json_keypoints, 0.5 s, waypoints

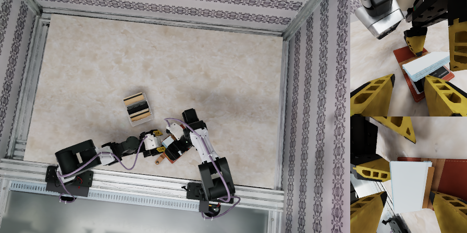R 168 -137 36, -31 44 -85, 67 -53 -52, 80. L 195 -74 29, 34 -83 -43, -93 -38 0, 50. Camera 55 -150 1451, 18 2 -98, 11 -99 0
{"right": {"points": [204.9, -189.1, 137.7, 134.4, -110.2, 62.1, 201.9, -163.0, 10.3]}, "left": {"points": [154.3, 26.6, 81.4, 162.9, -86.7, 29.2, 227.5, -60.5, 29.5]}}

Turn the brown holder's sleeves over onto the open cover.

{"right": {"points": [205.8, -191.4, 141.5, 135.5, -112.3, 66.0, 202.8, -165.4, 14.2]}, "left": {"points": [154.0, 27.3, 79.7, 162.0, -85.3, 26.1, 226.9, -59.0, 26.2]}}
